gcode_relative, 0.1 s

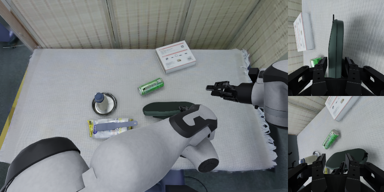R 492 -319 250, 37 62 -69, -17 -68 -71, 42. L 438 -218 99, 72 5 -69, -68 -10 -72, 38. Camera 213 -28 869, 37 0 -93, 1 -100 1

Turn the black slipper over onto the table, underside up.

T1 G91 G1 X0.0 Y-0.3 Z0.0 A0.0 B0.0 C0.0 S42.3
T2 G91 G1 X0.3 Y-0.1 Z0.3 A0.0 B0.0 C0.0 S64.9
